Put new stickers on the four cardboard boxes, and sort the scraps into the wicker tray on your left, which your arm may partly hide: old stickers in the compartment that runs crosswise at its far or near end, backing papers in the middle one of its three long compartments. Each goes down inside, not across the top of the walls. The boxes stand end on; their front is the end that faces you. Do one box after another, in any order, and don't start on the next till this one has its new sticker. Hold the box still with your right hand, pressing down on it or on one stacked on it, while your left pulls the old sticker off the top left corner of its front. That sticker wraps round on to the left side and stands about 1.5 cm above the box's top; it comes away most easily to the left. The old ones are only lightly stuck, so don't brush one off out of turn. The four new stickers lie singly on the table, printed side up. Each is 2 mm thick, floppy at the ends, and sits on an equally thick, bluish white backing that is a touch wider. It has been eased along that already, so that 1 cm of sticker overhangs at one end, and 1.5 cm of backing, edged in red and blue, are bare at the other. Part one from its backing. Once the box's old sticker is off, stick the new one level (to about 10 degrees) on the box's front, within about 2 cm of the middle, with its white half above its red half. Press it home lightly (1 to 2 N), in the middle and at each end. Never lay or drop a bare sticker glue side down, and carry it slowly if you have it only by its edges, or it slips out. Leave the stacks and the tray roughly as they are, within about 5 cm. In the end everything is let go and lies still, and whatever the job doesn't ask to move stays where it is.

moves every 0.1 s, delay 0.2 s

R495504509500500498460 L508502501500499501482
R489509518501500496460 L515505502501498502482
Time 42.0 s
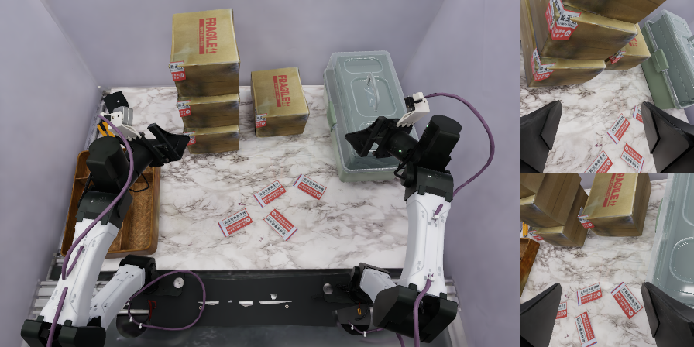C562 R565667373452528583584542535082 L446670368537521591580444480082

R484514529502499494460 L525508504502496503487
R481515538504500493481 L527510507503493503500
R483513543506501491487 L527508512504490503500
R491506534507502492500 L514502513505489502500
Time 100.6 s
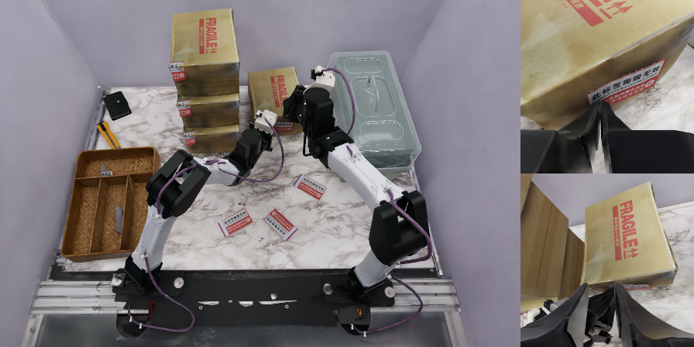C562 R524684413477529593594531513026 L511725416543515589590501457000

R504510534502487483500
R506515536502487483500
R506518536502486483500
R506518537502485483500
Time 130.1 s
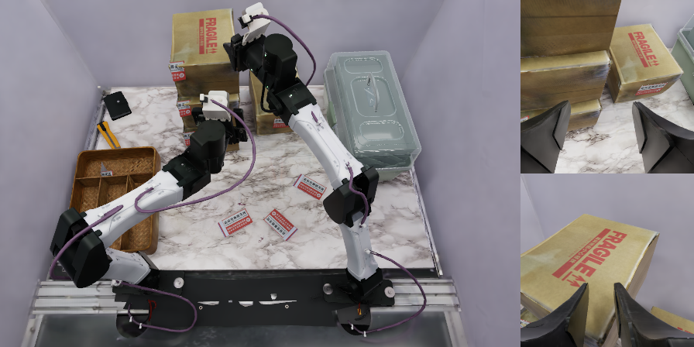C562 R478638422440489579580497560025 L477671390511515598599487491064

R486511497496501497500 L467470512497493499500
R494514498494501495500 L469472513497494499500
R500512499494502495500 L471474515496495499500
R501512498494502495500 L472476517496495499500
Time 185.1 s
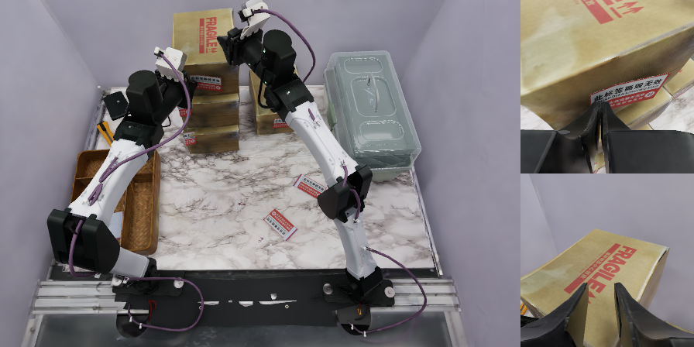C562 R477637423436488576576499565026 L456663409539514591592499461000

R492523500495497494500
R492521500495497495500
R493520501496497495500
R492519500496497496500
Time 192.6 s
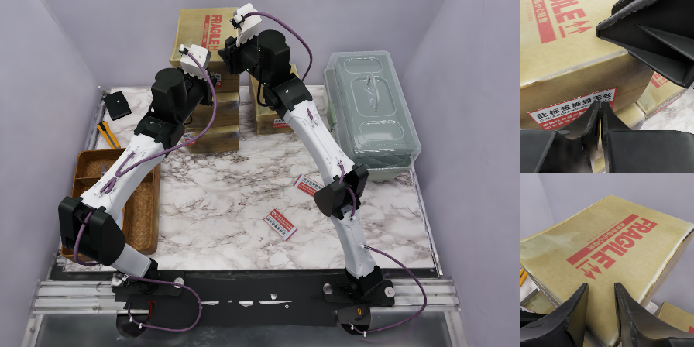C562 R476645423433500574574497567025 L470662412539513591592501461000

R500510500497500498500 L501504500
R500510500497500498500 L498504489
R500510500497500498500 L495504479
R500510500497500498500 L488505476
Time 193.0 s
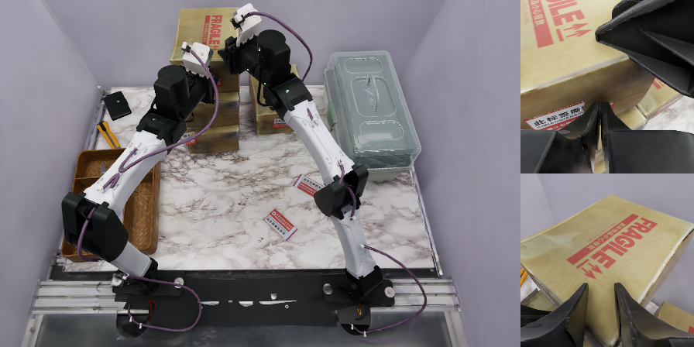C562 R476645423433500574574497567025 L470662412539513591592501461000

R500510500497500498500 L482505474
R500510500497500498500 L474500479
R500510500497500498500 L469499483
R500510500497500498500 L469503488
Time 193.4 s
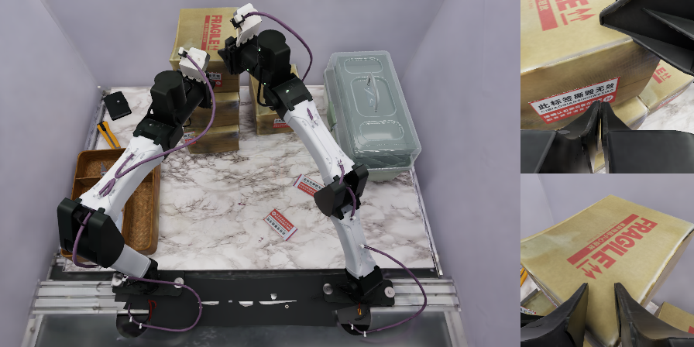C562 R476645423433500574574497567025 L466662409537513592593501463000

R500510500497500498500 L473507491497503500500
R500510500497500498500 L485508498497504500500
R500510500497500498500 L494508505497505500500
R500510500497500498500 L502508504497505500500
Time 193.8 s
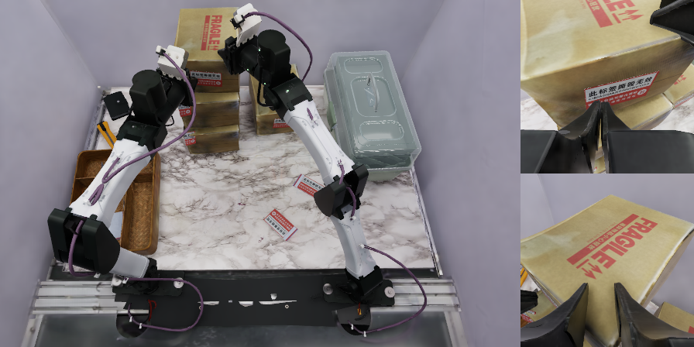C562 R476645423433500574574497567025 L455661410534512593594500466000

R500510500497500498500 L506508505497504501500
R500510500497500498500 L505506500497504501500
R500510500497500498500 L505503497497503501500
R500510500497500498500 L503503487498503500500
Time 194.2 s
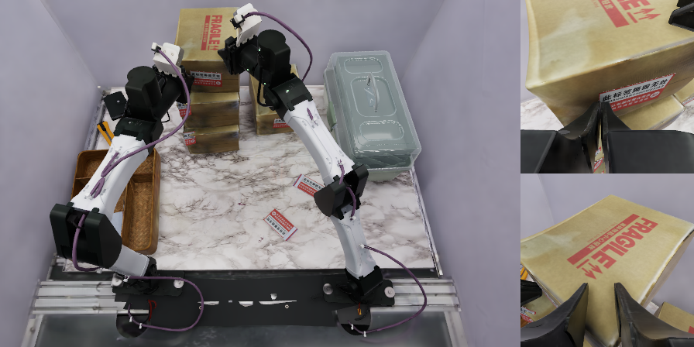C562 R476645423433500574574497567025 L454662413536513592593500464000

R500510500497501498500 L501504479498502500500
R500510500497501498500 L501504477498502500500
R500510500497500498500 L505504473498502500500
R500510500497500498500 L509502474498502500500
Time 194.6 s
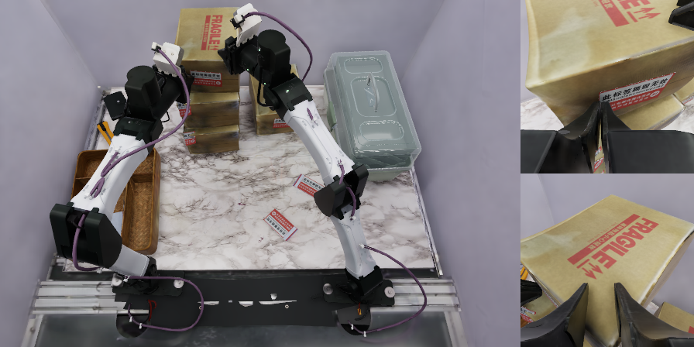C562 R476645423433500574574497567025 L454663412536513592593499464000

R500510500497501498500 L511504476497502500500
R500510500497501498500 L512507478497502500500
R500510500497501498500 L511509479496501501500
R500510500497500498500 L509511480496500501500
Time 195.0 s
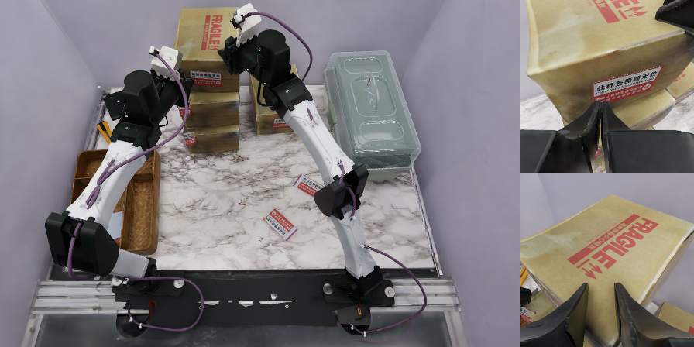C562 R476645423433500574574497567025 L455660408538511592593500462000

R500510500497501498500 L508509480496500501500
R500510500497501498500 L507510480496500500500
R500510500497501498500 L505510482496500500500
R500510500497500498500 L503510484496500500500
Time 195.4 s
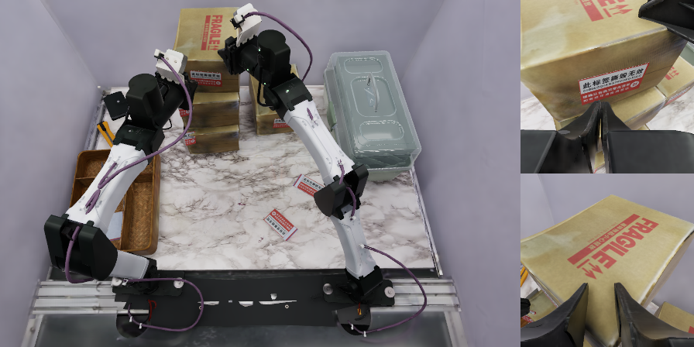C562 R476645423433500574574497567025 L458660406538511592592500462000

R500510500497501498500 L502509486496500501500
R500510500497501498500 L501509487496500501500
R500510500497501498500 L502509487496500500500
R500510500497501498500 L502509487496500500500
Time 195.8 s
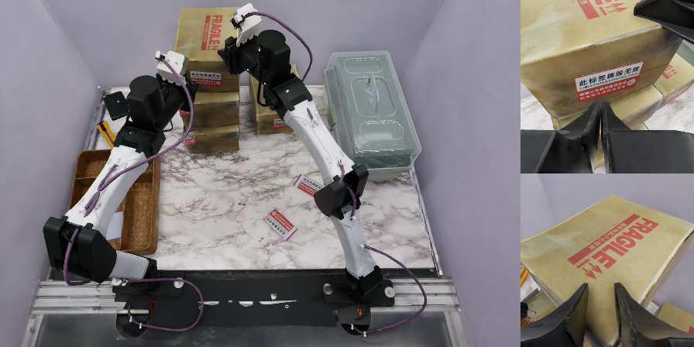C562 R476645423433500574574497567025 L458660405538511592592500462000

R500510500497501498500 L502509488496500500500
R500510500497501498500 L501507492497500501500
R500510500497501498500 L500507497497500500500
R500510500497501498500 L499507500
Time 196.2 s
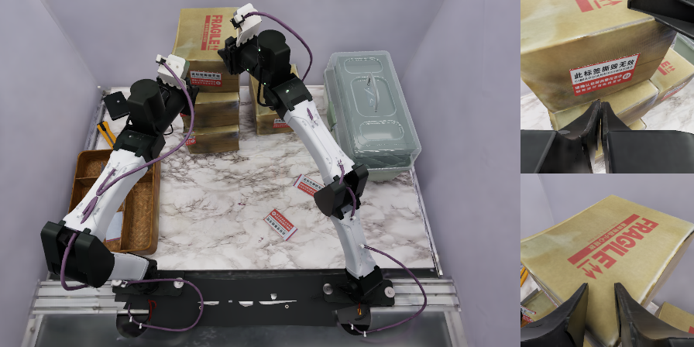C562 R476645423433500574574497567025 L459661402538512592592500462000

R500510500497501498500 L500505501
R500510500497501498500 L500503501
R500510500497501498500
R500510500497501498500
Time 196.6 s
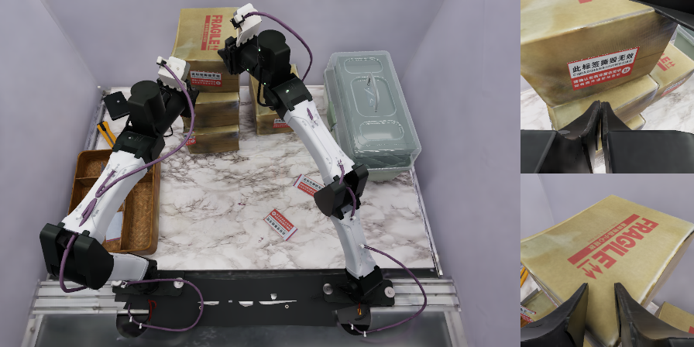C562 R476645423433500574574497567025 L458662402538515591592500462000

R500510500497501498500
R500510500497501497500 L497497500499496498540
R500510500497501497500 L494494499499493497540
R500509500497501498500 L487492498498486495540
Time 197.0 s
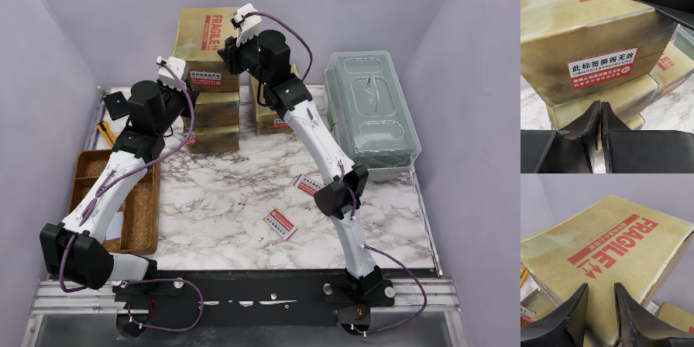C562 R476645423433500574574497567025 L458662402538515591592499462007

R500509500497501498500 L482489496498480493526
R500510500497501498500 L478492493499476491522
R500510500497501498500 L474495492500473490512
R500510500497501498500 L473504492500474491500
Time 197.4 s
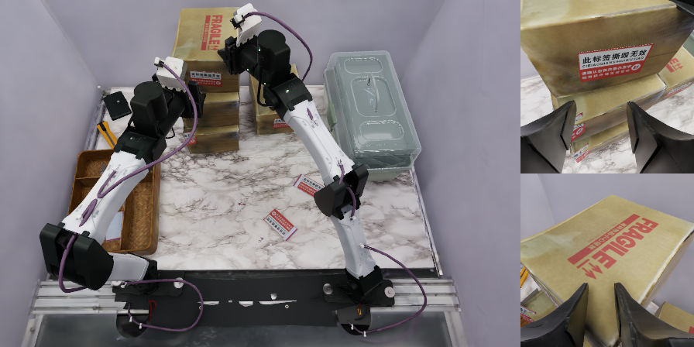C562 R476645423433500574574497567025 L455664401525518595597494475063

R500510500497501498500 L476513494499477492500
R500510500497501498500 L480515496500481493500
R500510500497501498500 L484510498501485494500
R500510500497501497500 L489501499504489495500
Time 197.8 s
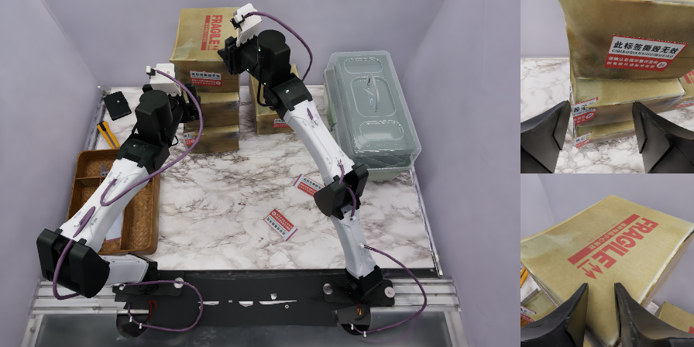C562 R476645423433500574574497567025 L449669399506521598599487497064

R500510500497501498500 L492495499505491495500
R500509500497501498500 L494494499505493496500
R500510500497501498500 L494494498505494496500
R500510500497501498500 L495495498504494497500
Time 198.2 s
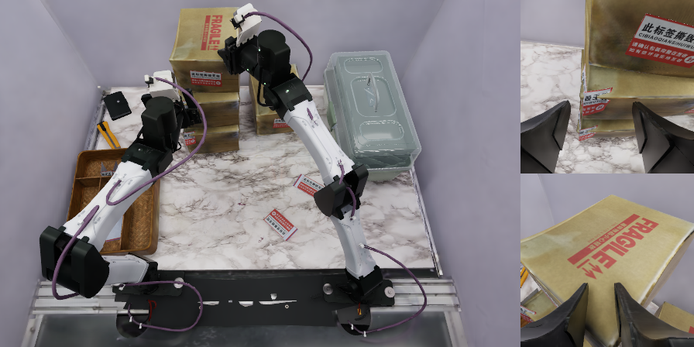C562 R476645423433500574574497567025 L447673399497522598599484506064

R500510500497501498500 L495496498504494497500
R500510500497501497500 L496496499504495497500
R500510500497501497500 L496495499504496498500
R500509500498501498500 L497493499504497498500
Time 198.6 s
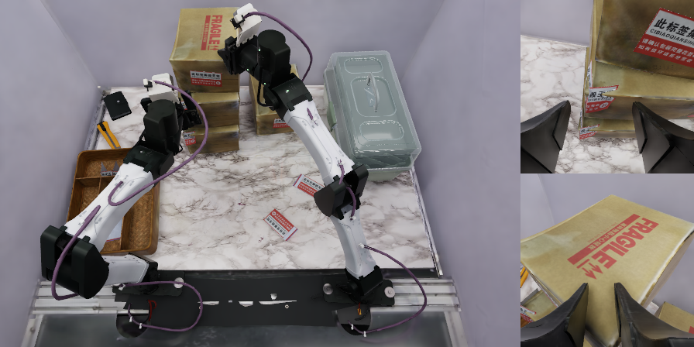C562 R476645423433500574574497567025 L446675398493521597598483511064

R500509500497501498500 L498490500504498498500
R500510500497501497500 L499490500504498499500
R500510500497501497500 L499490499504499499500
R501509500497501497500 L499490499504499499500
